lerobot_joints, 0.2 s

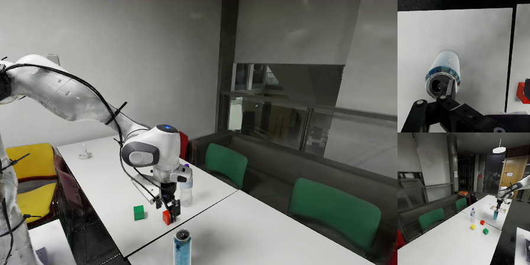R joints -5 -1 -25 -134 4 131 -31, 433 -236 223, -1 7 -100, 1 100 7, 88. Camera 94 -772 751, 64 70 -31, 74 -67 3
{"j1.pos": -5.0, "j2.pos": -0.8, "j3.pos": -24.7, "j4.pos": -133.9, "j5.pos": 3.9, "j6.pos": 131.0, "j7.pos": -30.6, "grip.pos": 100}

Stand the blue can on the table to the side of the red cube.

{"j1.pos": -6.4, "j2.pos": 5.7, "j3.pos": -25.7, "j4.pos": -129.4, "j5.pos": 4.3, "j6.pos": 134.1, "j7.pos": -34.2, "grip.pos": 100}
